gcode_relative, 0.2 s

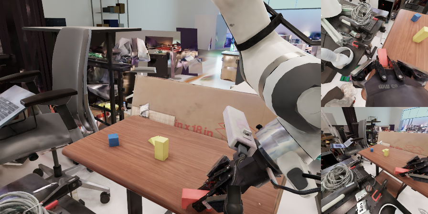R 444 -152 26, -32 63 -71, 89 46 0, 30. Camera 91 -318 369, 75 57 -34, 61 -80 0

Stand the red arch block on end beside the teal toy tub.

G91 G1 X8.8 Y19.8 Z18.2 A-2.7 B-1.5 C1.7 S0.2
